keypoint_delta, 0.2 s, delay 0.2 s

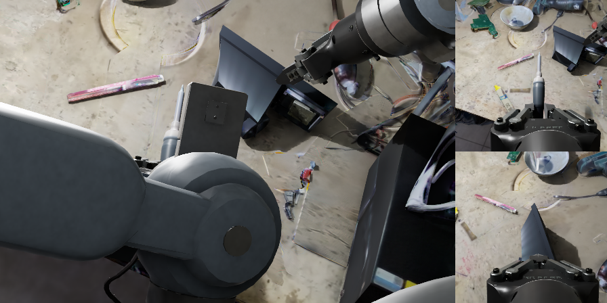R 256 769 584, -29 93 23, 68 3 73, 0. L 122 733 418, 5 82 57, 100 0 -8, 17. Camera 870, 21 83 52, 97 -24 0

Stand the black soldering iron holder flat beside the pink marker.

R502503498501501498501501498 L500500500482500501517500499
